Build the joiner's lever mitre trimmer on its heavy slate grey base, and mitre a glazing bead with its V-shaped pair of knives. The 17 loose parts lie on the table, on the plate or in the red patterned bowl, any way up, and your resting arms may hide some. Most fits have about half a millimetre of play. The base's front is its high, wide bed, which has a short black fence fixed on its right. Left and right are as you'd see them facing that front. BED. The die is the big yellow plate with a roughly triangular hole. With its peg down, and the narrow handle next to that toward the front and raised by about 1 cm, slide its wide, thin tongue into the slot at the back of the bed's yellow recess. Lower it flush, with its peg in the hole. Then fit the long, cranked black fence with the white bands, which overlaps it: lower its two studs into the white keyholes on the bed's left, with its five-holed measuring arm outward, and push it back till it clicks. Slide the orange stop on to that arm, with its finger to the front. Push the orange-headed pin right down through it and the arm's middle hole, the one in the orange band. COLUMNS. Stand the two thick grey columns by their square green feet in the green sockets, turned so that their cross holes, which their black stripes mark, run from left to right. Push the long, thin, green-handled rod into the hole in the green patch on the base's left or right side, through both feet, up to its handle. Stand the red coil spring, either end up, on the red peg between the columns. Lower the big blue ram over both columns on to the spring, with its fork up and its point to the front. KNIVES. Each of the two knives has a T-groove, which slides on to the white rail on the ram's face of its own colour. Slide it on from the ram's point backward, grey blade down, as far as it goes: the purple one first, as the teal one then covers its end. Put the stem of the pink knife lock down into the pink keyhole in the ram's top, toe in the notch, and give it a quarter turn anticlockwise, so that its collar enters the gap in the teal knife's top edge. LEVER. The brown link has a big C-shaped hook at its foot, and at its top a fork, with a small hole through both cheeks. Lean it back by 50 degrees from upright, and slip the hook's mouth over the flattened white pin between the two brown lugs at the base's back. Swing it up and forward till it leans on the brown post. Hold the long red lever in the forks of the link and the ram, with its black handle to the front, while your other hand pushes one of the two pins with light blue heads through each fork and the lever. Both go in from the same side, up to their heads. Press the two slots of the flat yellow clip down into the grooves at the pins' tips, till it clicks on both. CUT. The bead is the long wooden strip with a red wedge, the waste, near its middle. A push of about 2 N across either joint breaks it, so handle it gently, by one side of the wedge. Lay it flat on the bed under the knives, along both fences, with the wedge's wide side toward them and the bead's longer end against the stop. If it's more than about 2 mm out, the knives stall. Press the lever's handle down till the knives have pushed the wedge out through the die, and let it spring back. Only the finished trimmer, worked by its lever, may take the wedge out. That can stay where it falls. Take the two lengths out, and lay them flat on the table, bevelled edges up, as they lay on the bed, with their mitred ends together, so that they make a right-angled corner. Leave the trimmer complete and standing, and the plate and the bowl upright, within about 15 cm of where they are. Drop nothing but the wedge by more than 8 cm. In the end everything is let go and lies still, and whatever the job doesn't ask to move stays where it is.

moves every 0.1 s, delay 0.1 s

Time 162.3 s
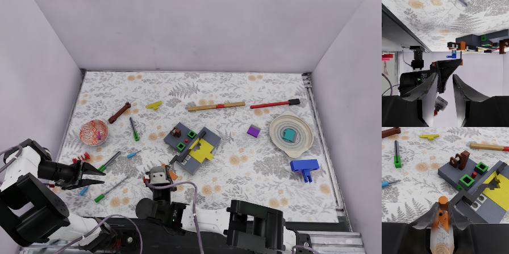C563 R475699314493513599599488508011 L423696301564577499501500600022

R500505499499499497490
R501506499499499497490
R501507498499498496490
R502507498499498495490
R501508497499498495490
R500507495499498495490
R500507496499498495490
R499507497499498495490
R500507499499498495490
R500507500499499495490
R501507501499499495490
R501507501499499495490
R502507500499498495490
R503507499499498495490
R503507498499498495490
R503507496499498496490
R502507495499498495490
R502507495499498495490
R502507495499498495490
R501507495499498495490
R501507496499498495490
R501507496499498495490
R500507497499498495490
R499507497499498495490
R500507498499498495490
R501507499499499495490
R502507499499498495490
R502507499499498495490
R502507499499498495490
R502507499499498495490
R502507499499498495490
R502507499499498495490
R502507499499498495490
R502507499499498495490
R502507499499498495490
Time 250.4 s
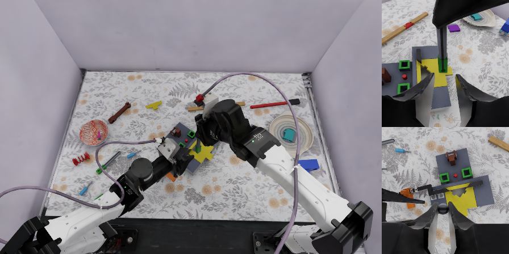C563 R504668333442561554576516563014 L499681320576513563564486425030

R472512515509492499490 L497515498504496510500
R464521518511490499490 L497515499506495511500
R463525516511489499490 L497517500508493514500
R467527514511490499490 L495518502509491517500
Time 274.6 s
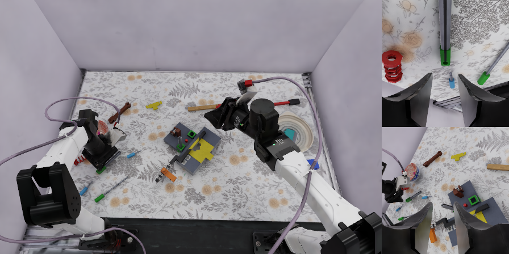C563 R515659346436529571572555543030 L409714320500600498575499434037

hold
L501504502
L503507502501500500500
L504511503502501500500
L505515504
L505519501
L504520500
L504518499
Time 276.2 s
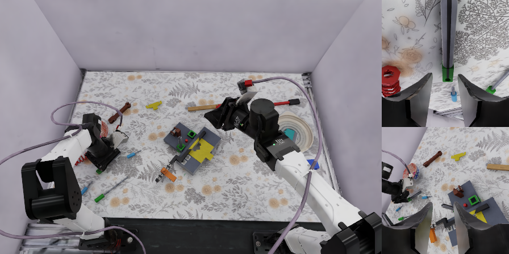C563 R515659346436529571572555543030 L409722321500600500575500434037

L504507497
L504507496
L505507496
L504506497
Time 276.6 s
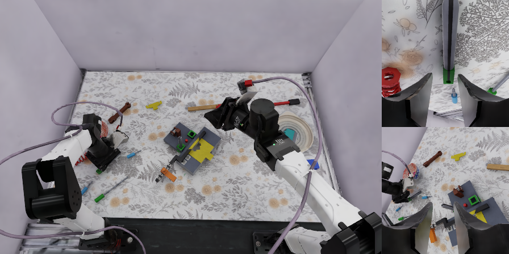C563 R515659346436529571572555543030 L409723321500600500575500434037

L503503499
L502501500
hold
hold
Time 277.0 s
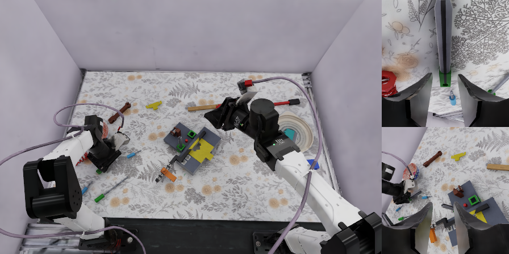C563 R515659346436529571572555543030 L410724321500600500575500433037

hold
hold
L500499500500499499463
L500500500501499499463
L500500500501499500475
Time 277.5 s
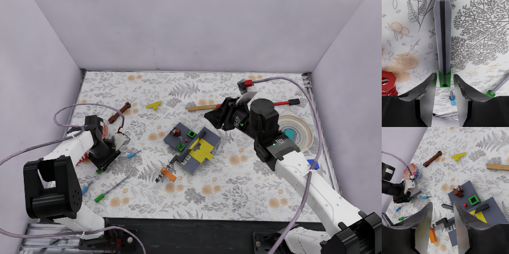C563 R515659346436529571572555543030 L410724321500600500574499433020

L500500500501499500485
L500499499500499500485
L500500499500500500485
hold
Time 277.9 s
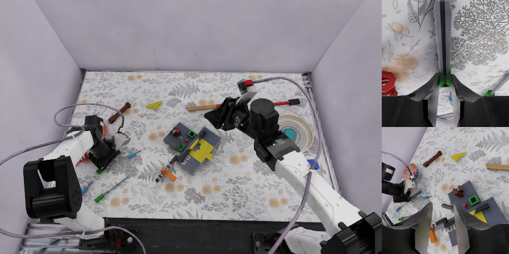C563 R515659346436529571572555543030 L410724321501600500575500434016

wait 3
R500500499 L500495500
L500490500
L500482501
L500475501
L501471505502500500490
L501470509504500500490
L504474513505500500490
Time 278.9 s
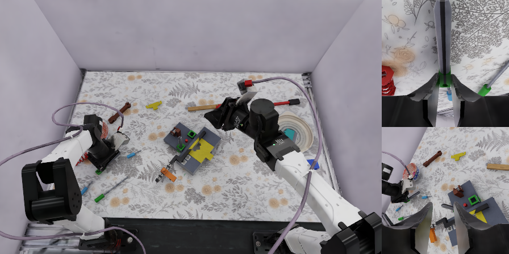C563 R515659346436529571572555543030 L411721320501600499575498434016

L507477514505500500490
L513479520507500499490
L517479525510500498490
L524476532513501497490
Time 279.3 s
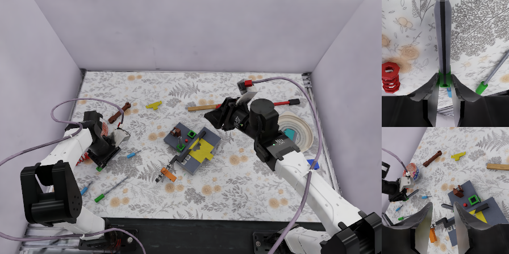C563 R515659346436529571572555542030 L413717322502600501575499434016

L529474538516501496490
L522477534514500497490
L525476535515500495490
L527475536516499494490
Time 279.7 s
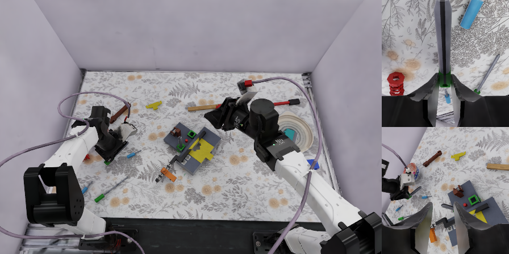C563 R515659346436529571572555542030 L421714328506599509574501432016

L531473538517500494490
L538470541519501493490
L539468541519501492490
L539468540519501491490
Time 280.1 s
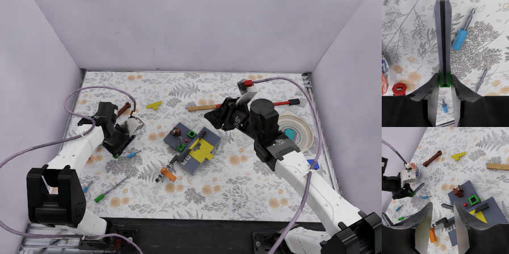C563 R515659346436529571572555542030 L430711334512598517573503432016

L541466539518501490490
L543465538518501489490
L546464537518502488490
L535468531516501490490
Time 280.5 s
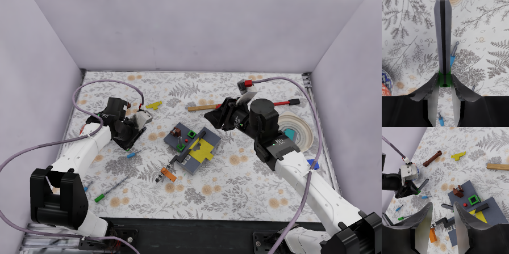C563 R515659346436529571572555542030 L441707340520594526572504431016

L535467528516501490490
L538465528516501489490
L545461530517503487490
L538463527516503489490
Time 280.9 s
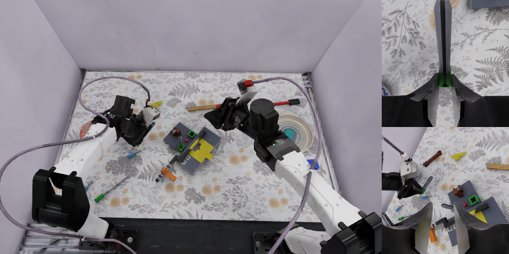C563 R515659346436529571572555542030 L451704343528591532571503430016

L539462526516503488490
L540461524515503488490
L548457524516504486490
L540460523515503488490
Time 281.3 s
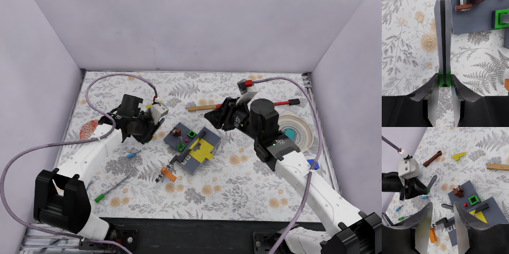C563 R515659346436529571572555543030 L461700345536586536569501428016

L541458521515503487490
L542458519515503486490
L544456518515504486490
L549452517516505484490
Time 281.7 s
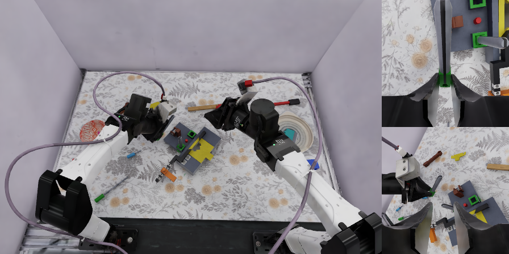C563 R515659346436529571572555543030 L472697346545581538567498426016

L550450516516505483490
L550449514515505482490
L549448512515506483490
L538453512514504486490
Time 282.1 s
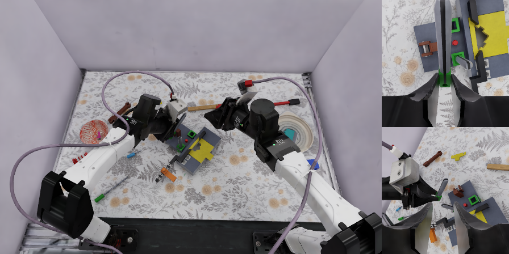C563 R515659346436529571572555543030 L484693345555574539563494423016

L534454512513504486490
L530455511513503487490
L530456510512504487490
L532456507512505487490
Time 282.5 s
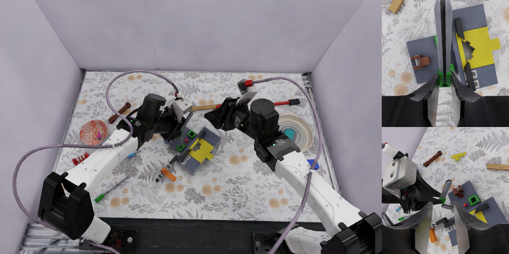C563 R515659346436529571572555543030 L490689345560569540561493421016

L532457504511505488490
L529459502509505489490
L523461505510504490490
L519461509510503490490
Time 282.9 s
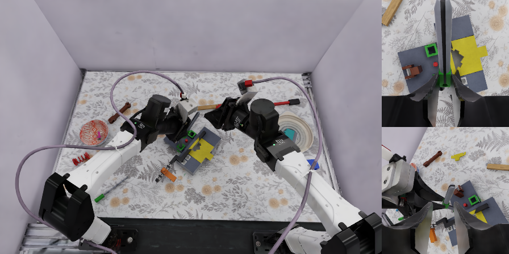C563 R515659346436529571572555543030 L496687343565566538558490419016

L518461510511502490490
L520460509511502491490
L518461509511502491490
L515463510511502492490
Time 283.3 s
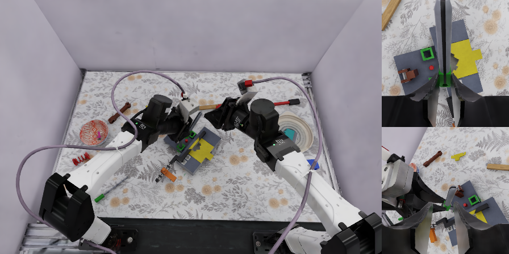C563 R515659346436529571572555543030 L498686342567564537557488418016

L512463512511501493490
L511464512511501493490
L510464512511501493490
L510464512511501493490
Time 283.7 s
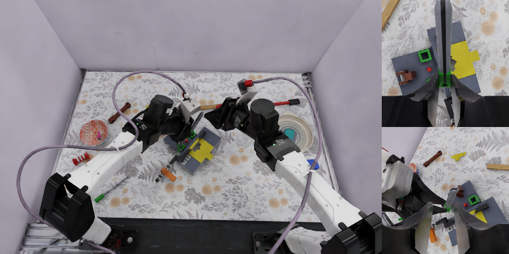C563 R515659346436529571572555543030 L499686342568563537556488418016

L509467511511501494490
L507476507508501496490
L504490503504501498490
L501501501
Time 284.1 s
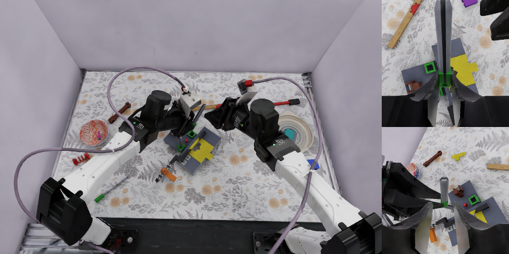C563 R515659346436529571572555543030 L502676345572554543555492417016

L499507500
L499508499
L498508500
L498508500
L498508500
L499507500
L498507500
L499507500
L499507500
L499507499
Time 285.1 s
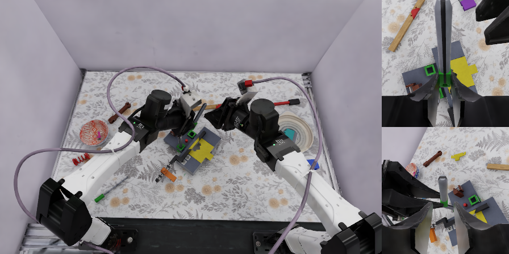C563 R515659346436529571572555543030 L502675345573553543554492416016

L499505499
L499503499
L499503498
L499503498
L499502499
L499502499
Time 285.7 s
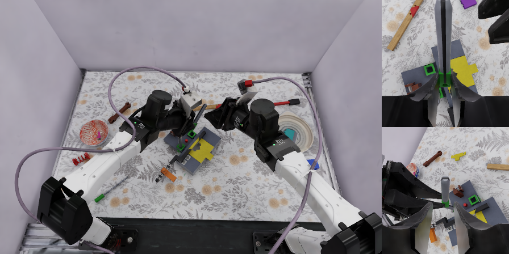C563 R515659346436529571572555543030 L502677345573554542554492416016

hold
hold
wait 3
R497502503500500499510
R494504507499500500510
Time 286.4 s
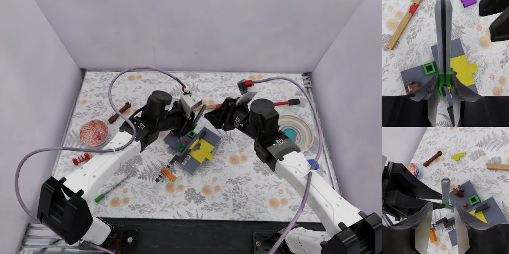C563 R515659346436529571572555543031 L502677345573555542554492416016

R492505510499501500508
R492507515
R489505517
R487500517
